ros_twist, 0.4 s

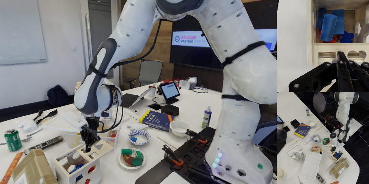R 455 341 159, -3 20 -98, 99 13 0, 0. Camera -97 557 635, 69 -65 -33, -68 -74 3

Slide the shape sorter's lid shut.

twist: {linear: {x: 0.001, y: -0.001, z: -0.020}, angular: {x: 0.00, y: 0.00, z: 0.00}}
gripper: {position: 0.000}
